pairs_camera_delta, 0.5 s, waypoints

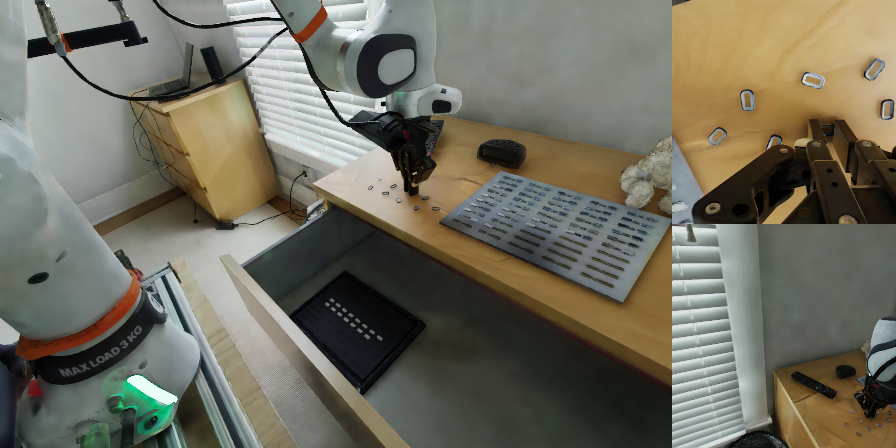R 163 -79 710, 16 78 61, -40 -51 76, 14. Camera 407, -16 -78 -60

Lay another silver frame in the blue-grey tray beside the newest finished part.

position x=+16 y=-23 z=-47 rotation rx=-0.5 ry=-1.5 rz=-1.2 grip=-10
